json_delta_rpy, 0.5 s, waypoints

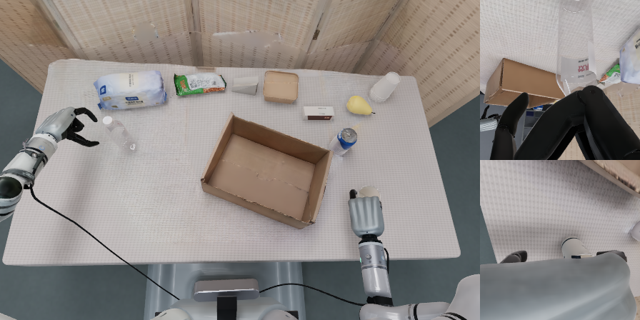R 296 -391 118, 20 -21 -96, 98 11 18, 94, tips -4 81 137, -10 160 141, -18 80 87, -32 84 75, -49 86 65. L 498 397 193, 18 -75 -63, 97 26 -3, 69, tips 22 83 131, 41 140 145, 31 82 79, 47 86 69, 60 82 57. Camera 148 4 969, 33 -4 -94, 2 -100 4

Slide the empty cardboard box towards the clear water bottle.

{"right": {"position": {"x": -29.3, "y": 52.8, "z": -37.9}, "rotation": {"roll": 34.5, "pitch": 1.9, "yaw": -4.8}, "grip": 1.00, "thumb": {"thumb_x": 0.0, "thumb_y": 0.3, "thumb_z": -0.2}, "index": {"index_x": -0.1, "index_y": -0.4, "index_z": 0.1}}, "left": {"position": {"x": -76.9, "y": -72.7, "z": -30.6}, "rotation": {"roll": -4.1, "pitch": 6.6, "yaw": 1.0}, "grip": 0.75, "thumb": {"thumb_x": -0.2, "thumb_y": 0.5, "thumb_z": -0.4}, "index": {"index_x": 0.0, "index_y": -0.6, "index_z": 0.0}}}
